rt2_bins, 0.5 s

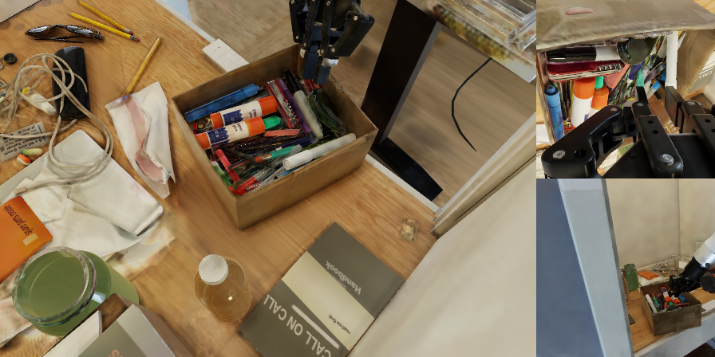R 545 125 146, 51 34 -79, 0 92 39, 23. Camera 835 373 572, -28 -34 -89, -77 64 0

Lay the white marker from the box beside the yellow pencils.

0 125 143 126 130 125 139 187
